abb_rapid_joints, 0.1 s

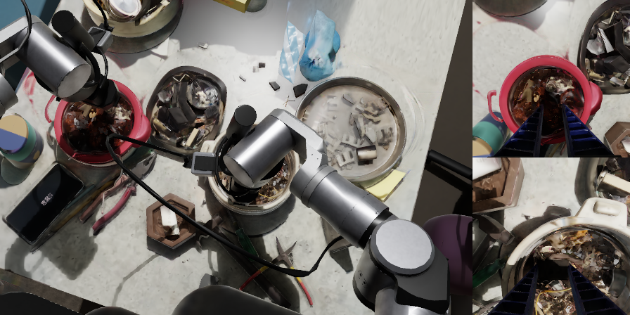R joints -81 -12 77 -60 -79 68 -129, 370 80 53, -5 21 -98, 97 24 0, 43. L joints -50 77 -52 -86 81 68 67, 417 390 121, 17 -1 -98, -1 -100 1, 29. Camera 141 4 1126, 25 9 -96, 34 -94 0
T_ROB_R: MoveAbsJ [-80.8,-12.2,76.8,-59.9,-78.8,68.1,-128.9], vmax, fine, tool0;
T_ROB_R: g_MoveTo 43.0;
T_ROB_L: MoveAbsJ [-49.8,76.6,-51.6,-85.6,80.7,67.9,67.2], vmax, fine, tool0;
T_ROB_L: g_MoveTo 28.8;

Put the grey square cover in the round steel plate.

T_ROB_R: MoveAbsJ [-82.1,-12.1,76.0,-58.7,-79.8,69.3,-129.9], vmax, fine, tool0;
T_ROB_R: g_MoveTo 33.3;
T_ROB_L: g_MoveTo 29.2;
